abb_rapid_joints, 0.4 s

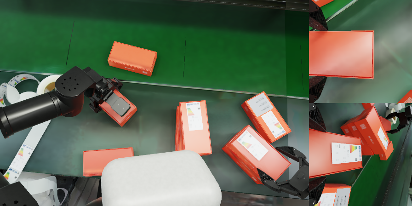R joints 46 -24 -39 -119 -12 7 70, 252 -351 157, 52 63 -58, 77 -64 0, 92. L joints -56 53 -85 -102 -23 20 -64, 425 210 47, 8 -5 -100, -82 57 -9, 87. Camera 116 1 1126, 28 3 -96, 11 -99 0
T_ROB_R: MoveAbsJ [45.7,-23.7,-39.1,-118.9,-11.9,7.0,69.8], vmax, fine, tool0;
T_ROB_R: g_MoveTo 91.9;
T_ROB_L: MoveAbsJ [-55.7,52.6,-84.6,-102.2,-23.3,19.5,-64.5], vmax, fine, tool0;
T_ROB_L: g_MoveTo 87.1;

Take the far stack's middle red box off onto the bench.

T_ROB_R: g_MoveTo 92.4;
T_ROB_L: MoveAbsJ [-55.2,52.7,-84.8,-102.5,-23.5,19.9,-63.9], vmax, fine, tool0;
T_ROB_L: g_MoveTo 92.4;
